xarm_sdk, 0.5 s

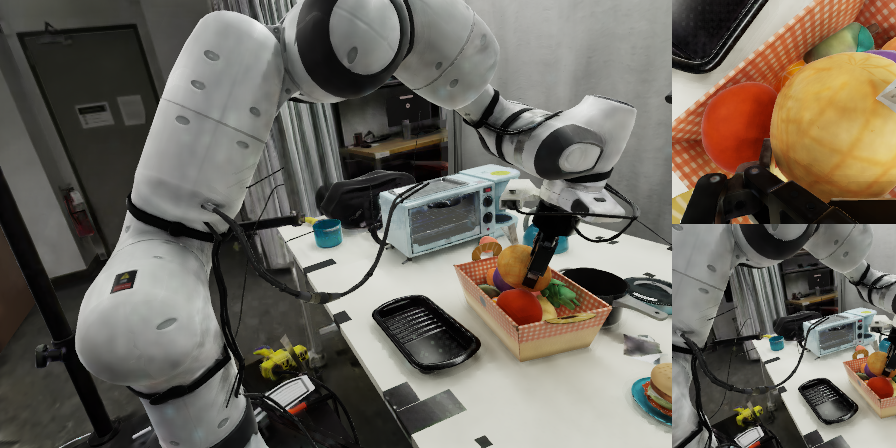R 635 -25 123, -15 27 -95, 88 47 0, 87. Camera 35 -414 521, 41 85 -33, 86 -48 -17
arm.set_servo_cartesian([635.0, -25.3, 123.2, -179.9, -18.2, 118.3])
arm.set_gripper_position(850)

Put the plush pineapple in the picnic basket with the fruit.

arm.set_servo_cartesian([647.1, -48.3, 182.5, -180.0, -12.8, 118.2])
